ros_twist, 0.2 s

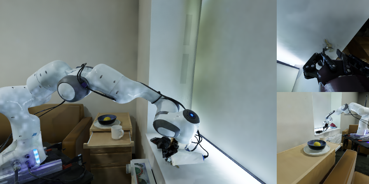R 468 -557 61, 37 38 -85, -69 72 2, 55. Camera -207 -847 516, 79 60 -13, 61 -79 0

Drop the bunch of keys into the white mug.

twist: {linear: {x: 0.002, y: 0.001, z: -0.026}, angular: {x: 0.00, y: 0.01, z: -0.02}}
gripper: {position: 0.056}
